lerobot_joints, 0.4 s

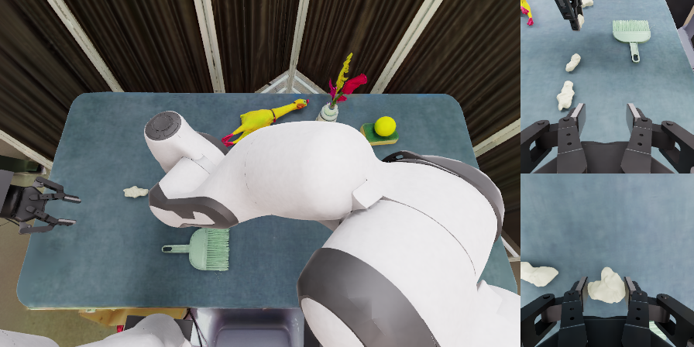R joints 24 31 24 -114 -17 141 14, 402 197 66, -4 1 -100, -2 -100 0, 39. L joints 17 14 38 -132 -35 101 117, 298 485 140, 6 -70 -71, -100 -8 0, 46. Camera 154 4 835, 38 2 -93, 7 -100 1
{"right_j1.pos": 24.1, "right_j2.pos": 31.2, "right_j3.pos": 24.0, "right_j4.pos": -114.4, "right_j5.pos": -16.8, "right_j6.pos": 140.8, "right_j7.pos": 14.3, "right_grip.pos": 45, "left_j1.pos": 16.9, "left_j2.pos": 13.9, "left_j3.pos": 38.2, "left_j4.pos": -132.0, "left_j5.pos": -34.6, "left_j6.pos": 100.5, "left_j7.pos": 117.2, "left_grip.pos": 54}

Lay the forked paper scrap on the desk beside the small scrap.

{"right_j1.pos": 26.9, "right_j2.pos": 35.7, "right_j3.pos": 20.9, "right_j4.pos": -112.1, "right_j5.pos": -20.1, "right_j6.pos": 144.1, "right_j7.pos": 17.9, "right_grip.pos": 0, "left_j1.pos": 16.9, "left_j2.pos": 13.9, "left_j3.pos": 38.2, "left_j4.pos": -132.0, "left_j5.pos": -34.6, "left_j6.pos": 100.5, "left_j7.pos": 117.2, "left_grip.pos": 54}
